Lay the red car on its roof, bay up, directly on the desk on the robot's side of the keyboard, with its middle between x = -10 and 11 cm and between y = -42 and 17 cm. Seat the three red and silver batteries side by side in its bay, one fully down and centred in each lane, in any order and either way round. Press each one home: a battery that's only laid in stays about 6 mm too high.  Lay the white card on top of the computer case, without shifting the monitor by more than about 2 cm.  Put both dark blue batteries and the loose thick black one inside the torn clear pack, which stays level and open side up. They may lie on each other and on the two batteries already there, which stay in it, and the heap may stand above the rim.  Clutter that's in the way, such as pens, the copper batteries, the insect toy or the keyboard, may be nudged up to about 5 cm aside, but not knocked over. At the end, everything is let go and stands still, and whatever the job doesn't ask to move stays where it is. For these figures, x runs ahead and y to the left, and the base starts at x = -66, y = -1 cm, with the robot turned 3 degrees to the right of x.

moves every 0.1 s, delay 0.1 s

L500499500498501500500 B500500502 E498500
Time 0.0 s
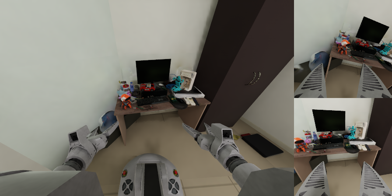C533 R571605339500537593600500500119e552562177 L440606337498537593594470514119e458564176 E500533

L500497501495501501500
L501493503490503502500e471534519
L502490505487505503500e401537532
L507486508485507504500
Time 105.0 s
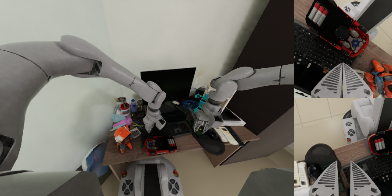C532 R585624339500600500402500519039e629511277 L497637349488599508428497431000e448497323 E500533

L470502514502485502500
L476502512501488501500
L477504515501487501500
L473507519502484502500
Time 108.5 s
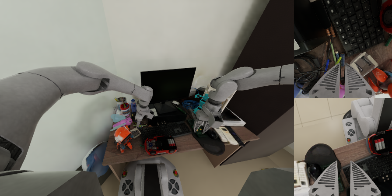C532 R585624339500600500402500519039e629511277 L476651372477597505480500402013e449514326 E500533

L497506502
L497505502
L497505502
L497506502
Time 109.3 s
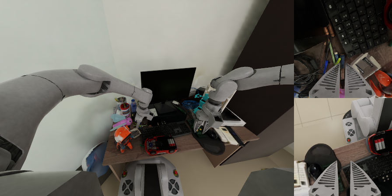C532 R585624339500600500402500519039e629511277 L475654372477597505480500402013e449517326 E500533

L497505502
L497506502
L498504501
L500500500
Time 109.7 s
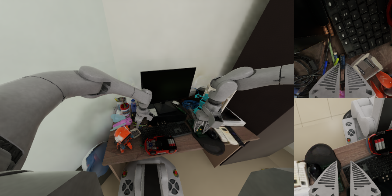C532 R585624339500600500402500519039e629511277 L474656372477597505480500402013e449518326 E500533

L500500500
hold
hold
hold
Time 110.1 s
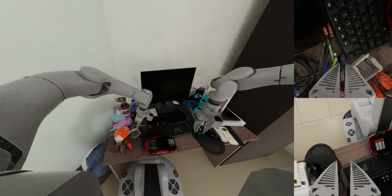C532 R585624339500600500402500519039e629511277 L475656372477597505480500402013e450518326 E500533

hold
hold
hold
hold
hold
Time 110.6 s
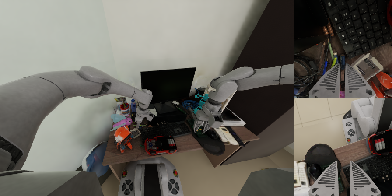C532 R585624339500600500402500519039e629511277 L474656372476597505480501402013e450518326 E500533

hold
hold
L500500500500500500486
L500500500500500500486
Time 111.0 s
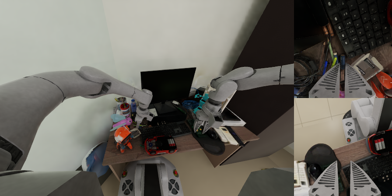C532 R585624339500600500402500519039e629511277 L474656372476597506480501402012e450518326 E500533

L500500500500500499488
L500500500500500499488
L500500500499500500488
L500488498
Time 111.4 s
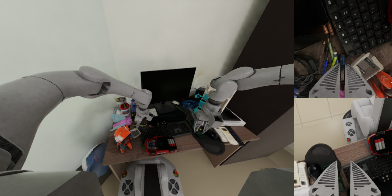C532 R585624339500600500402500519039e629511277 L474656372476597505480501402012e449516326 E500533

L499476496
L497472495500495500490
L497474494501491500490
L496485490501485500490
